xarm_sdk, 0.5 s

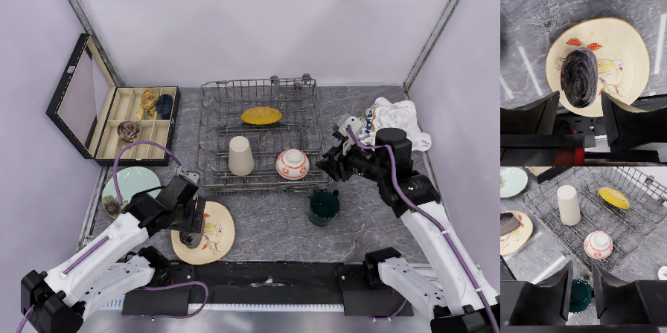R 248 -151 257, 60 70 -39, 75 -66 -1, 28. L 138 223 92, 41 -8 -91, -18 -98 0, 62. Camera -171 9 950, 50 4 -87, 1 -100 -4
right.set_servo_cartesian([247.6, -150.6, 257.1, -178.9, -67.3, 48.0])
right.set_gripper_position(275)
left.set_servo_cartesian([138.1, 222.9, 92.1, 179.9, -24.7, -10.2])
left.set_gripper_position(618)

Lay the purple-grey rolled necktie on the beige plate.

right.set_servo_cartesian([247.6, -150.6, 257.2, -178.9, -67.4, 48.0])
right.set_gripper_position(283)
left.set_servo_cartesian([231.9, 307.9, 149.4, 180.2, -26.6, -4.6])
left.set_gripper_position(787)
